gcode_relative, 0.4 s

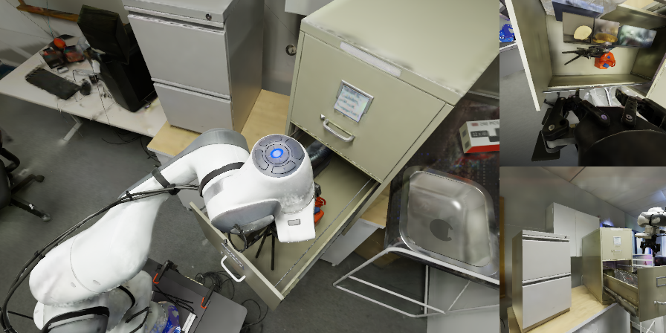R 382 -356 476, 21 -16 -96, 93 -29 25, 88. Camera 104 -367 1109, 49 25 -83, 43 -90 -1

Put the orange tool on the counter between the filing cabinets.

G91 G1 X8.8 Y-5.2 Z-1.3 A-0.4 B2.3 C-1.1 S88.2
